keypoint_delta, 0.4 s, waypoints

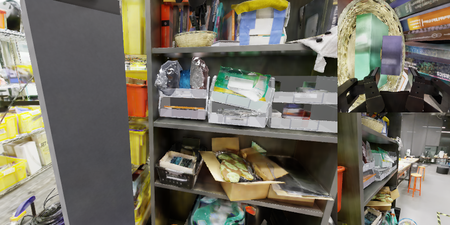R 154 -202 873, 29 69 66, 47 -71 53, 50. Camera -96, 0 26 96, 100 0 0

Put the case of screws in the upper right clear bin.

R480469471502498500498506496
